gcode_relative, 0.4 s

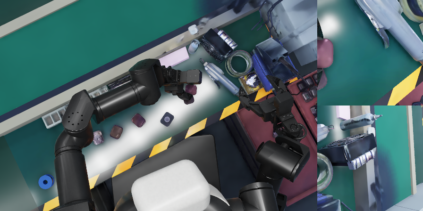R 377 -337 208, 78 22 -58, 27 -96 0, 92. L 382 -140 15, -19 -50 -84, -98 19 11, 39. Camera 263 4 1422, 5 -1 -100, -11 -99 0

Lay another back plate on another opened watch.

T2 G91 G1 X-1.4 Y1.2 Z16.7 A0.0 B0.0 C0.0 S26.0
